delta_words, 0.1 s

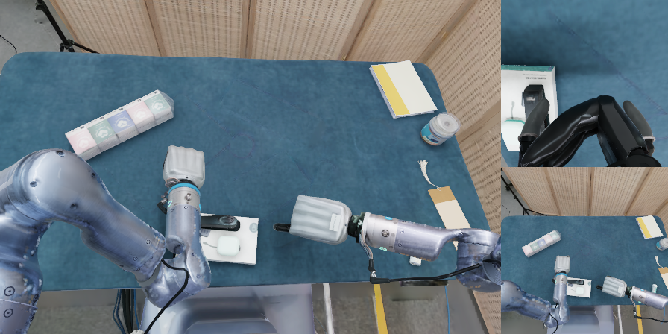R 161 634 152, -1 99 -11, -100 0 8, 85, tips -32 82 126, -41 156 131, -40 74 83, -54 73 72, -70 70 65. L -93 653 258, 13 99 -2, 4 1 100, 84, tips 23 79 129, 34 155 134, 38 77 89, 45 79 65, 59 73 55. Camera 748, 7 91 42, 100 -8 0

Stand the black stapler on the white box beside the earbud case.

R right 0 tipaway 0 open 5t500501499i500500500 L left 16 up 23 away 20 tipaway 1 open 6t500500500i500500500
